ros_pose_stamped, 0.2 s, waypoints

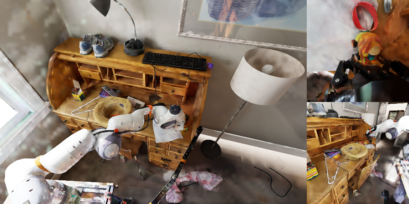R 538 -710 31, 26 -29 -92, 60 -70 39, 84. Camera -104 -503 1028, 66 3 -75, 5 -100 0
pose: {position: {x: 0.5380, y: -0.7101, z: 0.0312}, orientation: {x: 0.920, y: 0.339, z: 0.073, w: 0.184}}
gripper: {position: 0.0844}

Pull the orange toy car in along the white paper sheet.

gripper: {position: 0.0843}
